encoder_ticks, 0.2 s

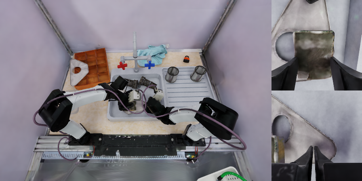R joints 56 83 20 23 25 56, 218 -61 31, 73 34 -60, 0 -87 -49, 5. L joints -42 90 51 -26 24 39, 208 49 60, -1 -56 -83, -100 -4 4, 56. Camera -128 -28 855, 49 3 -87, 1 -100 -3
2683,2989,2272,2310,2328,2690,5,1568,3073,2633,1748,2326,2497,56

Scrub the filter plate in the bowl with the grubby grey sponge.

2682,2998,2263,2260,2323,2683,6,1568,3067,2636,1748,2316,2501,46
